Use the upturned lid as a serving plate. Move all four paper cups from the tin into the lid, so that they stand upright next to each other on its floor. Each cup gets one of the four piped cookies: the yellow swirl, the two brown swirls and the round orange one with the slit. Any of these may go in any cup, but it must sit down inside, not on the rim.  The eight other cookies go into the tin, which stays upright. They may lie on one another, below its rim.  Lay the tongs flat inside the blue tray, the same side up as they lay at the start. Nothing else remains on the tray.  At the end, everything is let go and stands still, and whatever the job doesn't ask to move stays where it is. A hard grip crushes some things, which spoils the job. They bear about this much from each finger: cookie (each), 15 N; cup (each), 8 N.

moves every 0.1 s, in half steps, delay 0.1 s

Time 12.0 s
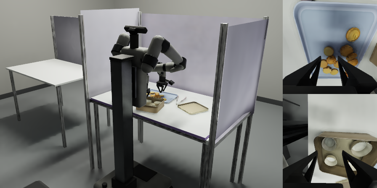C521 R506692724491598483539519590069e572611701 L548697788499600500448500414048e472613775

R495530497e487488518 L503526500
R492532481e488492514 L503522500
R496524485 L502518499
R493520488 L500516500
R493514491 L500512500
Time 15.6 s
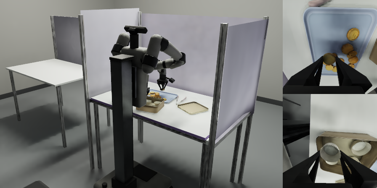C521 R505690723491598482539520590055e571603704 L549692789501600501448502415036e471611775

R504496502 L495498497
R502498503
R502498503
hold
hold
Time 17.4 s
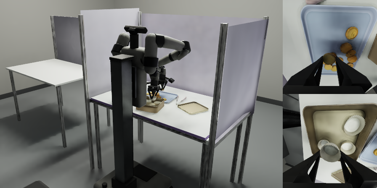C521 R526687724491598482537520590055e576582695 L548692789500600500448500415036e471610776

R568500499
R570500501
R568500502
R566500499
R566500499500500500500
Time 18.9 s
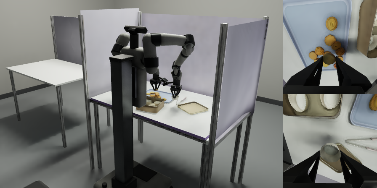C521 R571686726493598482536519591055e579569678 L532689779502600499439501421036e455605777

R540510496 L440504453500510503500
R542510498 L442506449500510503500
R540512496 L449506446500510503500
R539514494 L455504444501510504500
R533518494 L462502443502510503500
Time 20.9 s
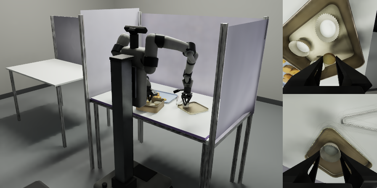C521 R591702725493598481537521591055e583582680 L515698727500600499418500442036e459615773

R496508501 L495522497
R496506501 L494522499
R498506501 L493524501
R497506500 L496518501
R497508500 L496516501
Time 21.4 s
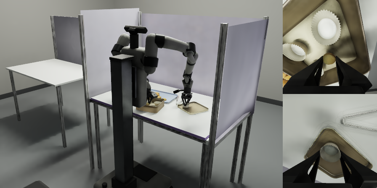C521 R591703725493598481537521591055e583583681 L514702727500600498418499442036e459618772

R497506500 L497514500
R498504501 L496516501
L497516500
L496514501e513498500
L497508500e511496501
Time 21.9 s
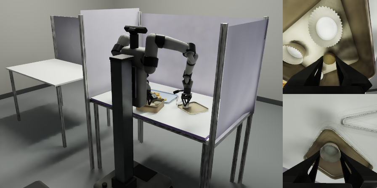C521 R591703726492598481536520591055e583584681 L514705727500600498418499442036e459619771

L497504502
L498502507
L497502505
L497502505
L497502505
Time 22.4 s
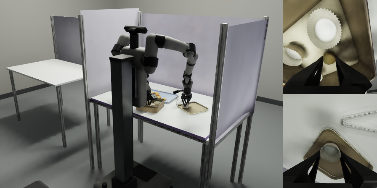C521 R591704726492598481536520591055e583584681 L514705726500600498418499443036e460619771

L497502502
hold
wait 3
R497500492
R494500489500498500500
R496500485
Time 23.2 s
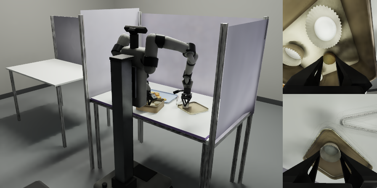C521 R591704726493598482536520591055e583584681 L514706727500600499418499443036e460619771

R495498484
R499500483
R499500486
R498500484
R498500484
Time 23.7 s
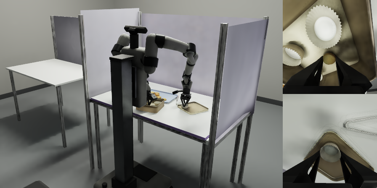C521 R589704725492598482535519592055e583584680 L514706726500600499418499443036e460619771

R499500486
R500500487
R501500489
R501500489
R501500489
R501500492
R501500494
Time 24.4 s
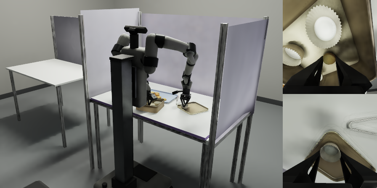C521 R588704723492598482535520591055e583583679 L514706726500600499418499443036e460619771

hold
hold
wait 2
L500500500503500500514
L500500500504500502507
L500474500
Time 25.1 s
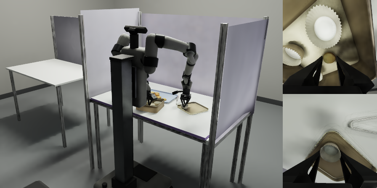C521 R589704723492598482535520591055e583583679 L514706727499600499418499443042e461618772

L500450500
L503434500
L499438506500496500500
L504454525500488500500
L511466542500482500500
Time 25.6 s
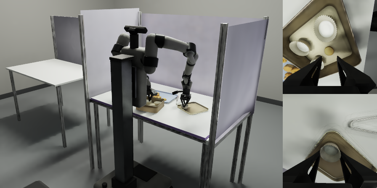C521 R589704723492598481535520591055e583583679 L514694727500600500418499442043e461613773

L513478561503478500500e483466511
L511484565501476502500e482466509
L521488578503476498500
L517494579502476499500
L510498571500474503500
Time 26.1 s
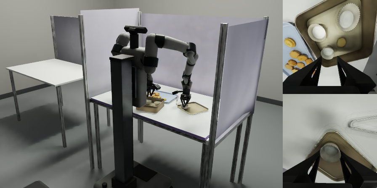C521 R589704723492598481535520591055e583583679 L518689742500600500430500428043e457607775

L513498571501474502500
L514500566500476500500e495488504
L507504563497476502500e498488504
L516500572502476499500
L521496575503476498500
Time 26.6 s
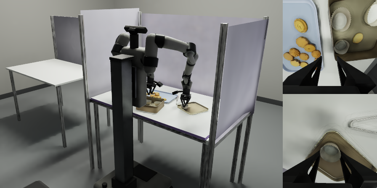C521 R589704723492598481535520591055e583583679 L522689759499600500447499415043e454605776

L514502563498476501500
L509506559497476502500
L513506561498476501500e515496503
L516506556497478500500e518496503
L516500539502488499500
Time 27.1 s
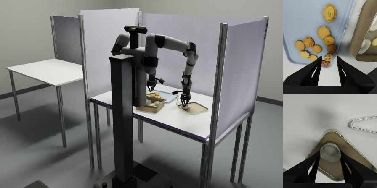C521 R589704723492598481535520591055e583583679 L524691776498600499466499406043e455605777

L517498535503490498500
L515504532500488500500
L513506536499486498500
L508508519497490500500
L506512511497492500500e513500500
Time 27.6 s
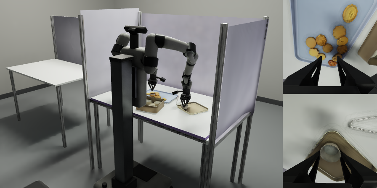C521 R589704723492598481535520591055e583583679 L527691786499600501476501403043e458605777

L505514506499494498500e513498500
L506510511502496499500
L504506505
L504506499
L503508498
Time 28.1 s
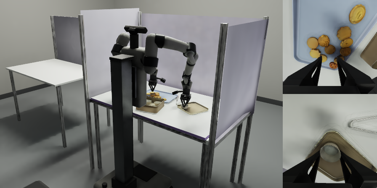C521 R589704723492598481535520591055e583583679 L528694789499600500480500402043e460605777

L502512496
L499514496
L499516496
L499514496e510496500
L500508497e508494501
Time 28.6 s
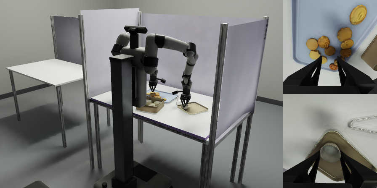C521 R589704723492598481535520591055e583583679 L528696788500600500480500402043e460606777

hold
L505494503
L504496502
L504496502
L504496502
L504496502
hold
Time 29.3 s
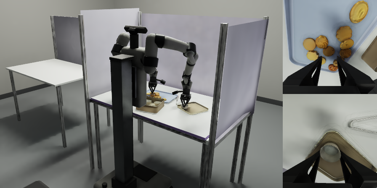C521 R589704723492598481535520591055e583583679 L528697788499600499480499402043e461605777

hold
hold
L502516503500498500511
L505528503500498500511
L502528503500498500507
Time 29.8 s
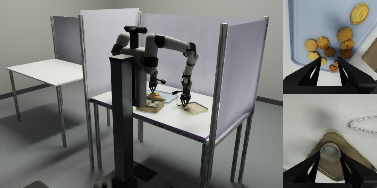C521 R589704723492598481535520591055e583583679 L529697789499600500481500402050e461606777

L498528494
L499526496
L499524498
L499522496
L498518497
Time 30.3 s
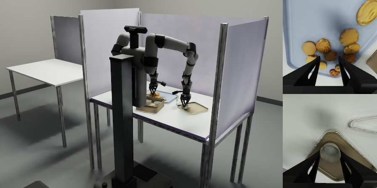C521 R589704723492598481535520591055e583583679 L529702789499600500481500402053e463609777

L498518497
L498518497
L496518495
L498516494
L496512495
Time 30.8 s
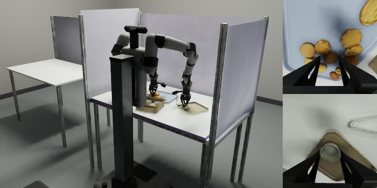C521 R589704723492598481535520591055e583583679 L529705789499600500481500402053e463610776

L498510497
L498508497
L496508495
L496508495
L496508495
L496506498
L496504498
hold
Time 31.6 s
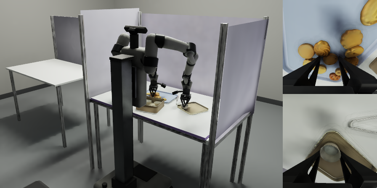C521 R589704723492598481535520591055e583583679 L529706789500600500481500402053e463611776

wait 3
L500500500500500500486
L502500499500500500486
L500500500500500500492
hold
hold
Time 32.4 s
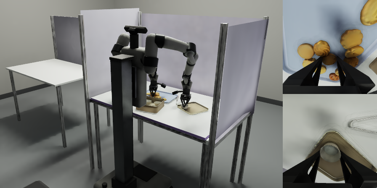C521 R589704723492598481535520591055e583583679 L529706788500600500481500402041e463611776

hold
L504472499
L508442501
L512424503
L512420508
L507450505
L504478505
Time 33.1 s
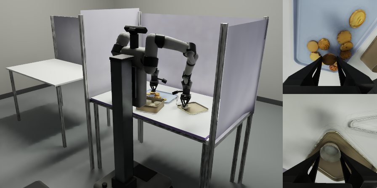C521 R589704723492598481535520591055e583583679 L531694788500600500481500402041e463605777

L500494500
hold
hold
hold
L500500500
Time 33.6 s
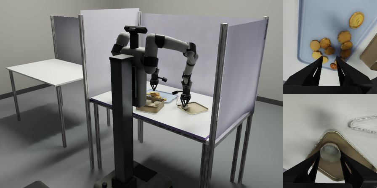C521 R589704723492598481535520591055e583583679 L531692789500600501481501402039e463604777

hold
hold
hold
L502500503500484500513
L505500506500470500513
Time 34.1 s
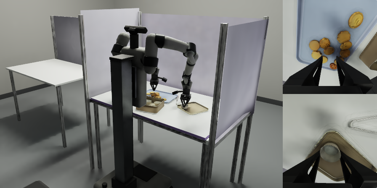C521 R589704723492598481535520591055e583583679 L531692789500600500483500401041e463604777

L502510503500476500508
L498522488497490500500
L496518495498494501500e507500499
L500508503e511486501
L503504508
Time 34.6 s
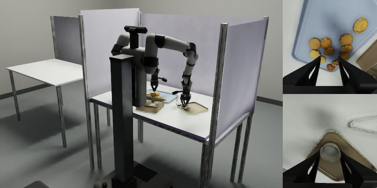C521 R589704723492598481535520591055e583583679 L531694789499600498498498400051e463610777

L507506505
L501512502
L498510501
L498506501e506490501
L498504501e506488501
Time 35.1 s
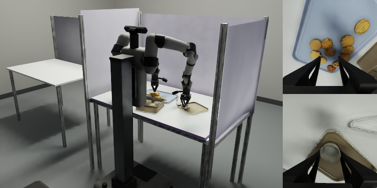C521 R589704723492598481535520591055e583583679 L531695790500600499498499400051e464609777

hold
L505496506
L502500503
L501502502
hold
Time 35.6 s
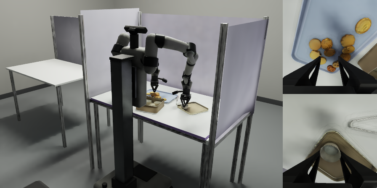C521 R589704723492598481535520591055e583583679 L531695790500600500498500400051e464608777

hold
hold
L497516500500494500500
L496528501500490500500
L495532497498490501500
L497530492
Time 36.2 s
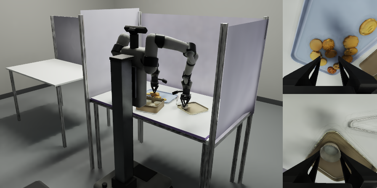C521 R589704723492598481535520591055e583583679 L531698791499600501501501400051e465610777

L502522496
L502518499e510494500
L499516498e510488500
L499512498
L505506503
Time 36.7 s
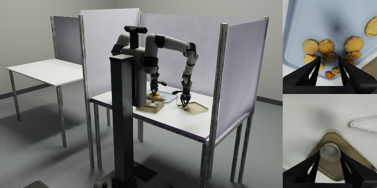C521 R589704723492598481535520591055e583583679 L530703790499600500504500400051e466612776

L503508500
L499512498
L498512497
L498508497
L496506495
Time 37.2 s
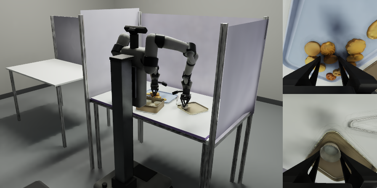C521 R589704723492598481535520591055e583583679 L531704791500600501504501400051e467612776

L496506495
L496506495
L498506497
L499504498
hold
L499500498500500500489
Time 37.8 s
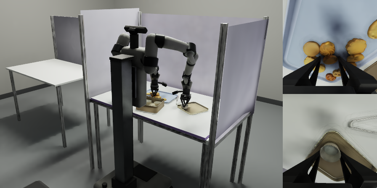C521 R589704723492598481535520591055e583583679 L531705790499600500503500400051e467612776

L499500498500500500489
L500500500500500500494
hold
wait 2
L503472500
L506442501
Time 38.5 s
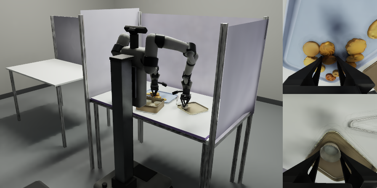C521 R589704723492598481535520591055e583583679 L531705790499600500503500400041e467612776

L512422503
L515416519
L510446515
L506476511e500476503
L501494507e501484502
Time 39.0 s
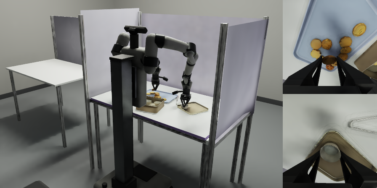C521 R588704723492598481535520591055e583583679 L533692789499600499503499400041e466606777

L502494509
L503492510
L503494508
L502494506
L501496504
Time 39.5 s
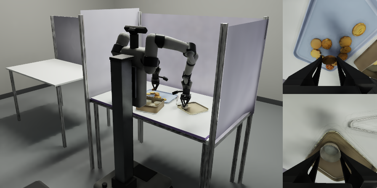C521 R588704723492598481535520591055e583583679 L533691789499600499503499400041e466605777

hold
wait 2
L496494483499508498500
L490490465499516498500
L484490441500526500500
L482494430500530500500
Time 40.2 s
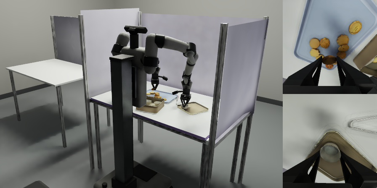C521 R589704723492598481535520591055e583583679 L531690785500600500496500400041e465603778

L482496430499532498500e489468499
L482496433499532498500e492466499
L482494435500530500500
L486494432500530497500
L481500428500532500500
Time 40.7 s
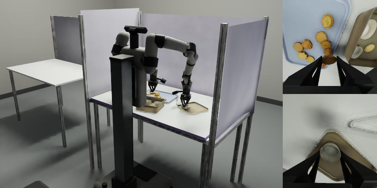C521 R589704723492598481535520591055e583583679 L527689768500600500469500405041e462597777

L481500431500532500500
L485498430499532498500
L484498426497532500500
L484498426497532500500
L486498424497532500500
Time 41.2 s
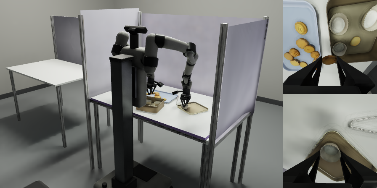C521 R589704723492598481535520591055e583583679 L521689752500600501445500416041e462595777

L484498426497532500500
L484500426498532501500
L483502427500530500500
L484504426499532498500
L485510433499530498500e539506492
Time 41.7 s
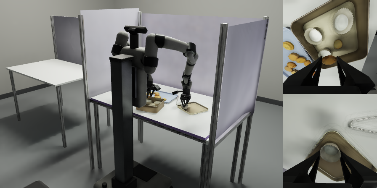C521 R589704723492598481535520591055e583583679 L517690734500600500425500433041e468596776

L487514439498526501500e541510490
L498526466499516498500
L499538486500506500500
L498536497
L495528491
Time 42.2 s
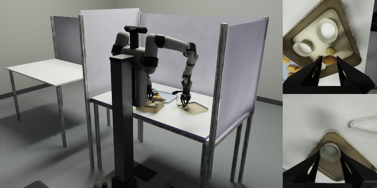C521 R589704723492598481535520591055e583583679 L516695726500600500417500445041e474599774

L498524491
L498524494
L498518494
L497514492
L495514491
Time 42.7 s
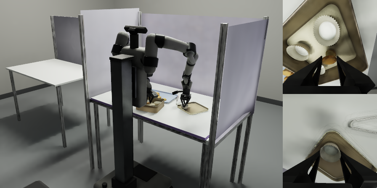C521 R589704723492598481535520591055e583583679 L515700726499600501417500445041e475602773

L498514491
L499514493
L498514494
L497512492
L497506492
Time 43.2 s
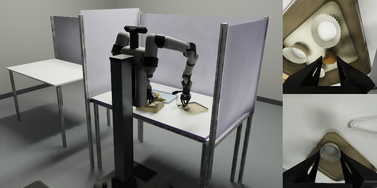C521 R589704723492598481535520591055e583583679 L516702726499600501417500445041e476604773

L497504492
L497504492
L497502492
L497502492
L498502494
L498502494
hold
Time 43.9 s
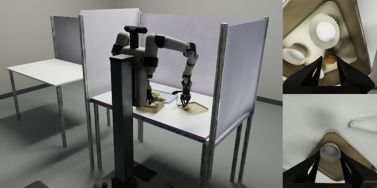C521 R589704723492598481535520591055e583583679 L515703725499600500417499445041e476605773

hold
hold
hold
R500500500501500502513 L500500500499502498513
R500500500501500502513 L500500500500502500512
R502502499501500502508 L498474504501500502508
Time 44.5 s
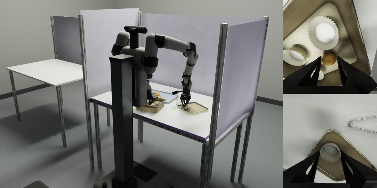C521 R589704722492598482535520591063e583583679 L515703725500600499416500445049e475604773

L501446504
R501476504 L504438505499498498500
R505450509 L501450517502494499500
R498440514503490498500 L485464535501486502500
R486450511503478498500 L480472552500482500500
